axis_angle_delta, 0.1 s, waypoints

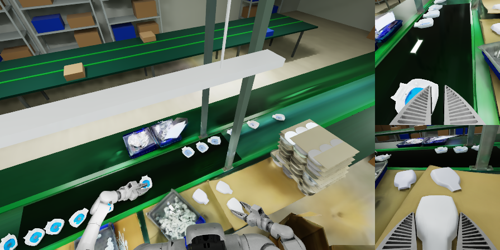R 290 -287 50, 67 48 -56, 52 -85 -11, 84. L 487 330 58, 48 -58 -66, -83 -54 -13, 24. Camera -113 58 1300, 69 -5 -72, -9 -100 -2

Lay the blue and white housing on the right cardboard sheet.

right position: -0.2 0.0 -0.1; rotation: 0.49 0.68 0.54 0.6; gripper: 12.0
left position: 0.2 -0.4 -0.5; rotation: -0.99 -0.04 0.16 0.8; gripper: 2.5
